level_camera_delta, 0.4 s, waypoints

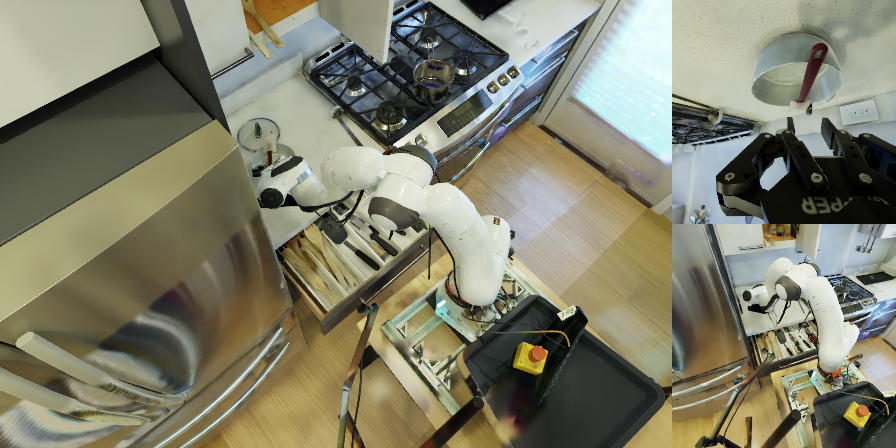R -244 1272 907, -13 61 78, -99 -7 -11, 38. Camera 1431, -1 89 46, 100 1 0

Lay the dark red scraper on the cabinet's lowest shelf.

R478588521500500500500
